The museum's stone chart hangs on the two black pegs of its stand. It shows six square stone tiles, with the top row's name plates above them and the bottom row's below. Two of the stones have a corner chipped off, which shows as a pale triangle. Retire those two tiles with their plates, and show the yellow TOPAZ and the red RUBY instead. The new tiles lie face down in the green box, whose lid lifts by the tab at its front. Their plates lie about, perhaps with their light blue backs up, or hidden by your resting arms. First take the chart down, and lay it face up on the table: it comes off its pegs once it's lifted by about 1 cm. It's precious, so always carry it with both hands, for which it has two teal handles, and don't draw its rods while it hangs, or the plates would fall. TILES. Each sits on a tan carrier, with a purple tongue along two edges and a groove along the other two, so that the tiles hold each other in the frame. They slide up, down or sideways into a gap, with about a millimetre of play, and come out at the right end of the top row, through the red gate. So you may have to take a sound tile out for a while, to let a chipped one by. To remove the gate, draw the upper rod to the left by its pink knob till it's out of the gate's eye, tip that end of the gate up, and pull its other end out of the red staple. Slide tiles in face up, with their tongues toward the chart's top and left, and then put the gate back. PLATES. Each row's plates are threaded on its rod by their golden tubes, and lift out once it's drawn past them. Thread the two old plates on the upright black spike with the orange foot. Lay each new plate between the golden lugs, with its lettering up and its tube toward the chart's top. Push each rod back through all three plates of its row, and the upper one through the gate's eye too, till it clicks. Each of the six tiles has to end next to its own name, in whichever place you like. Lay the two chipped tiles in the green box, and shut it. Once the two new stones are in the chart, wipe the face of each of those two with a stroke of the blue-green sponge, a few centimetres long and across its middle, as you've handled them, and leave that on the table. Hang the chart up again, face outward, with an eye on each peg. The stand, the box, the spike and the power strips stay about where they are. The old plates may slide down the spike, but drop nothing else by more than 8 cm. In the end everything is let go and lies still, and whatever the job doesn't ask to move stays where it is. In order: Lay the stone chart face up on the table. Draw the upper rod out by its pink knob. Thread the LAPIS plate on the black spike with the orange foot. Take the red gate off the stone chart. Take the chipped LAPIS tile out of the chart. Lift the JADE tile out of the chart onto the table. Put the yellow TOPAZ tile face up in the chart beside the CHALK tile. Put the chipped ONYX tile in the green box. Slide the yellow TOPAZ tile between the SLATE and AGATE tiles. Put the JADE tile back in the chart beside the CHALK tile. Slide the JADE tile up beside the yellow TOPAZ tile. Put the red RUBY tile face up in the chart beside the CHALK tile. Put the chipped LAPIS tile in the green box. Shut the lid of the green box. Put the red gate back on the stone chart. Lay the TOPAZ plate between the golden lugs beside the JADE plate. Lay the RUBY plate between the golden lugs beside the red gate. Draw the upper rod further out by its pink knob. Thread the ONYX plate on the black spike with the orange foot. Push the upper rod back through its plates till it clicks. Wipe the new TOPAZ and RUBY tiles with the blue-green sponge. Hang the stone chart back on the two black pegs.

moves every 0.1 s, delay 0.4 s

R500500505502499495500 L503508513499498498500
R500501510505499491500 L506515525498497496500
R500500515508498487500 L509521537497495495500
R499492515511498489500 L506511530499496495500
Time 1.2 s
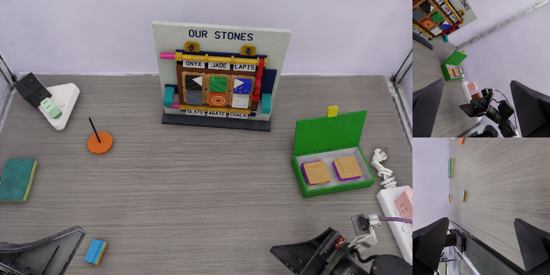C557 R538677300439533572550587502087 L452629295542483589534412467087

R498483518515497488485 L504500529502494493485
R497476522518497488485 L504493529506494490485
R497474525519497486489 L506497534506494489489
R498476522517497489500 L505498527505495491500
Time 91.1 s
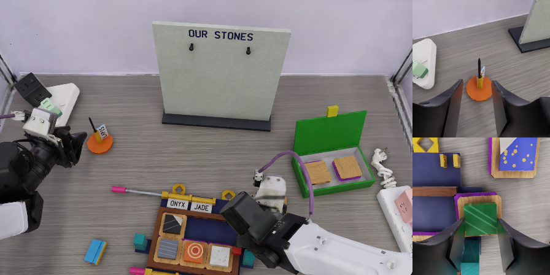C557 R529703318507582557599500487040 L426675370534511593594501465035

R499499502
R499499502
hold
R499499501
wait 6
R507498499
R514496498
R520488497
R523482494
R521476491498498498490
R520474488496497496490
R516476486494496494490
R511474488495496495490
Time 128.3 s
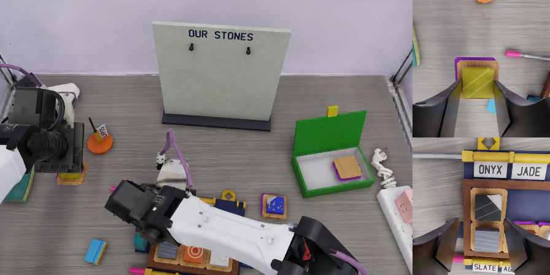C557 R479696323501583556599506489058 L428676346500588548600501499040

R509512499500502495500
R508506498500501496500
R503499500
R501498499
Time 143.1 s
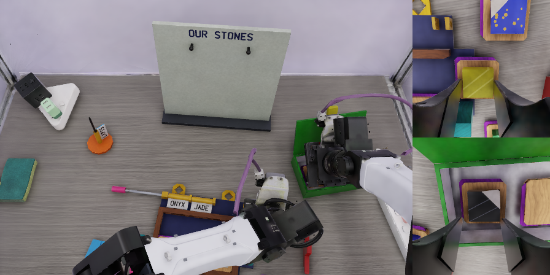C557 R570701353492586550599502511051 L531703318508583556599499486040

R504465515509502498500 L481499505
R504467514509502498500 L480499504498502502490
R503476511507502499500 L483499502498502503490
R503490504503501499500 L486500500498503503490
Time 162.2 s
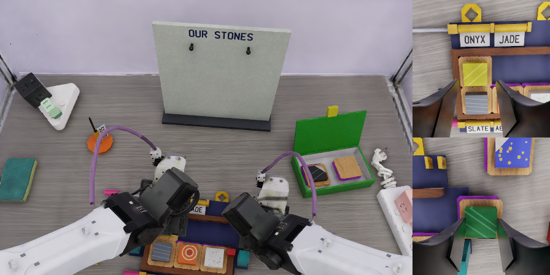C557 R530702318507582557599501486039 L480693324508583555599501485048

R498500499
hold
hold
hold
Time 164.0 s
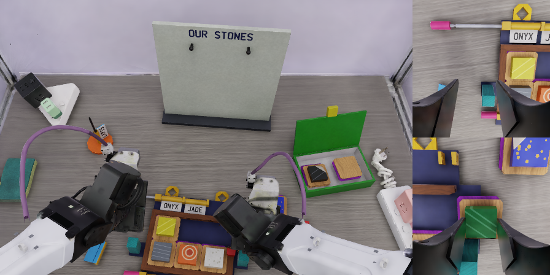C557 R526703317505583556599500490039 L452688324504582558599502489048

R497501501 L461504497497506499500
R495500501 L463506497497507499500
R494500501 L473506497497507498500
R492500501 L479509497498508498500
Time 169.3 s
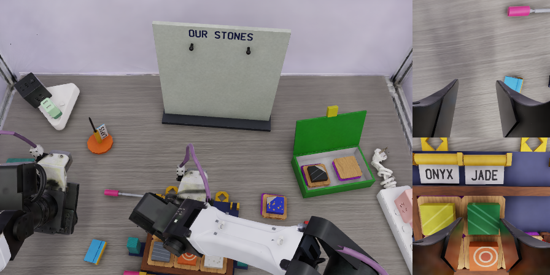C557 R492704321508582557599498488046 L424690324507583556599502485048

R496499501
R499499500
R503498499
R503488499
R503479499
R503472499
R503465499
R503462499
R504461499
R518460505502499502500
R536463509502498499500
R552470511501497496500
R564481514500495493526
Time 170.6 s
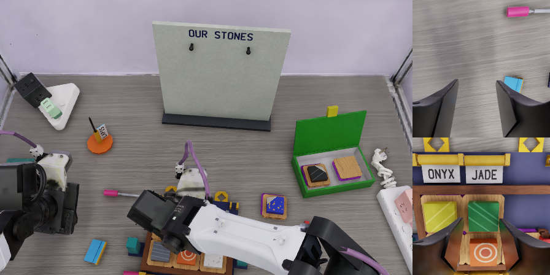C557 R489698322505582557599502488046 L424690324507583556599502485048

R567490515499494491526
R565496513498492491520
R549498506498493491500
R548498506499492492500
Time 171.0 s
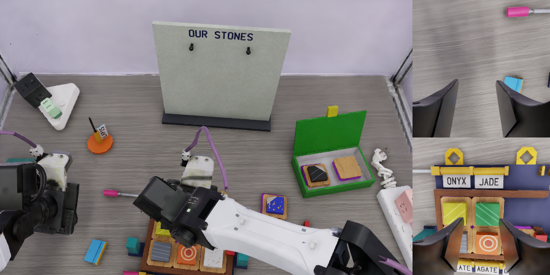C557 R497689327500580560599509489062 L424690324507583556599502485048

R549498507499492493500
R557501507499491492500
R549499506499493493500
R548498507499493493500
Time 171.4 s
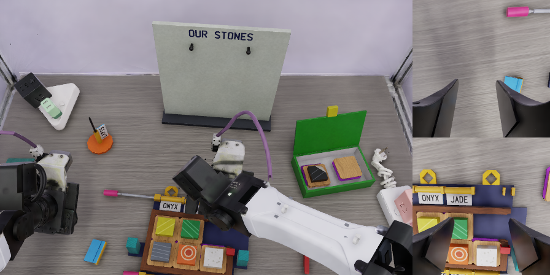C557 R508687332499579561599507491072 L424690324507583556599502485048

R547500506499492493500
R554503506498491493500
R548503502498493493500
R547502504498492494500
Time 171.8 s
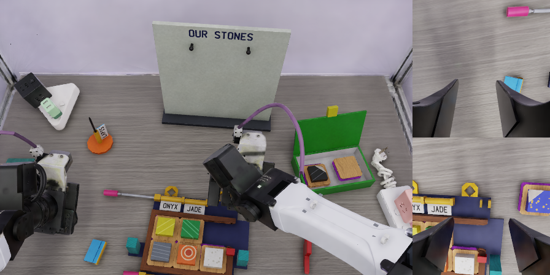C557 R519686337499579562600507493072 L424690324507583555599502485048

R545502503499491494500
R550504504498490494500
R545504501498493494500
R544503502498492494500
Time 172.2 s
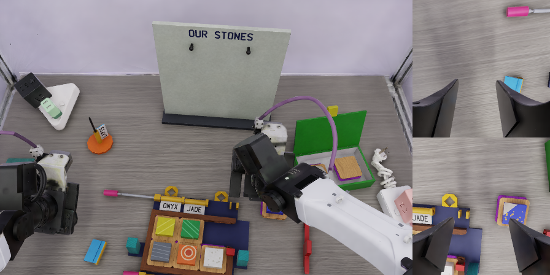C557 R530686342498578562600506496072 L424690324507583555599502485048

R543504501499491495500
R548506502498490495500
R542505499498492495500
R541504500498492495500
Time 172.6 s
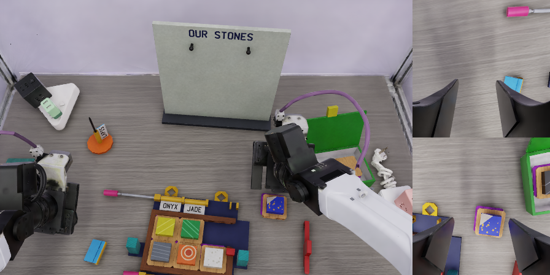C557 R541686347497577563600505499072 L424690324507583555599502485048

R539505500498490495500
R544506502498490495500
R539507499498492495500
R538509501498492496500
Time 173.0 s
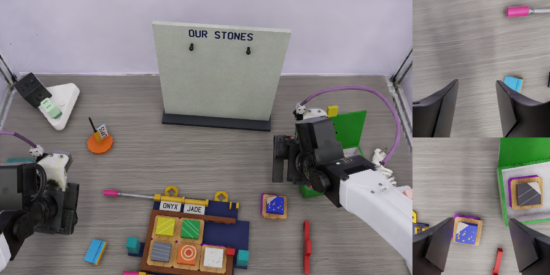C557 R552686351495577564600504502072 L424690324507583555599502485048

R537511502497491496500
R541513505497490496500
R536512503497492496500
R535508506498491497500
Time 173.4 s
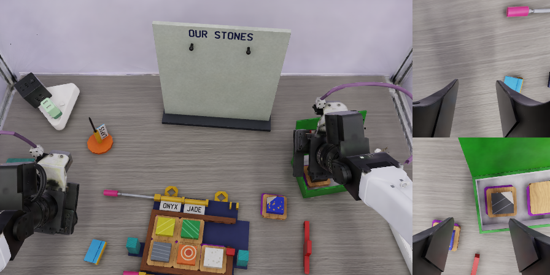C557 R563686355494575565600503506072 L424690324507583555599502485048

R533506508499490497500
R535506510499490498500
R530507504499492498500
R525510500498493498500
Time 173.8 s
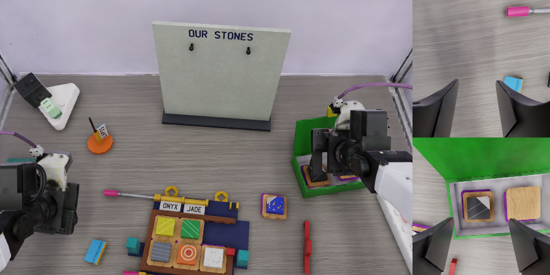C557 R574689357493577564600502509072 L424690324507583555599502485048

R519510499498492498500
R517510501498492498500
R518510500498493498500
R517508497498495498500
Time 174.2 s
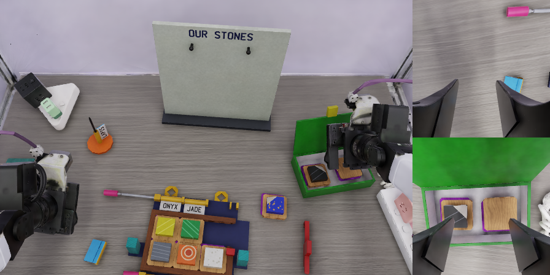C557 R584690361491576564599502512072 L424690324507583555599502485048

R511508495499495499500
R506509494499496499500
R505511494498496499500
R504515492497497499500
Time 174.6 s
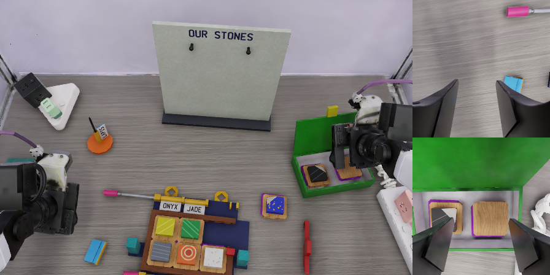C557 R587693364488576564599501517072 L424690324507583555599502485048

R504518489496497499500
R504517488496497499500
R504515487496497499500
R504515485495497499500
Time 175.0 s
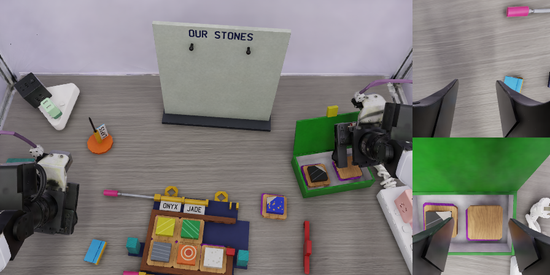C557 R587693365488575566598501518072 L424690324507583555599502485048

R503516483495497499500
R503516482494497500500
R503516482494497500500
R503515482494497500500
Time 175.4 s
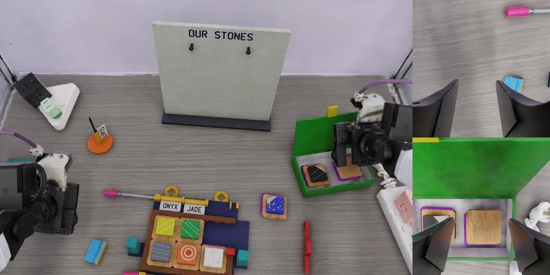C557 R588694367488573567598500518072 L424690324507583555599502485048

R503514484494498500500
R502509487495498500500
R500505492497499500500
R499502495
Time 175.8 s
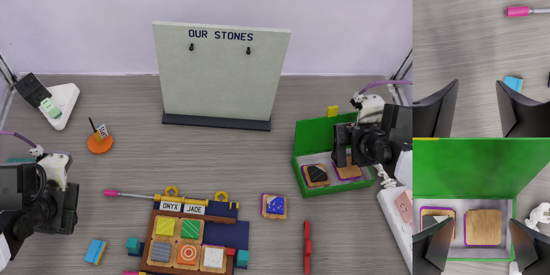C557 R588695365487574566598500519072 L424690324507583555599502485048

R499501497
hold
R499498500
R500498501
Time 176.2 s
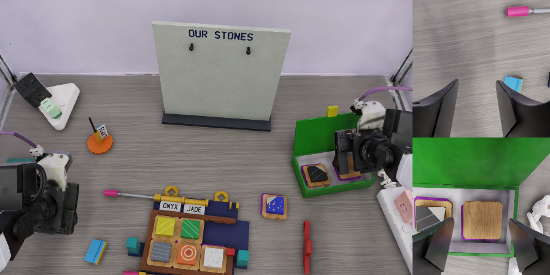C557 R589698362487577563598500520072 L424690324507583555599502485048

R500498501
R500498501
R500498501
R500498501
